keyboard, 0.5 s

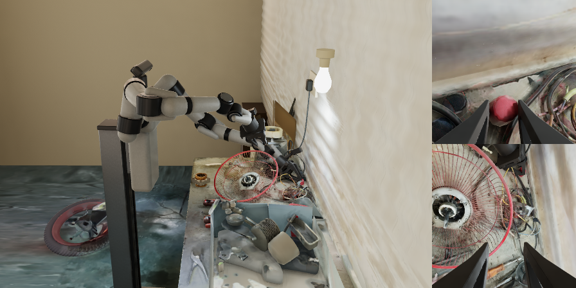R 179 586 1626, 45 82 36, 89 -41 -19, 34. L 377 813 1772, 71 51 -49, -39 -29 -87, 27. Camera 837, 0 34 94, 100 0 0

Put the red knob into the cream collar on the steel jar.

L> a5 r31 w4 x9
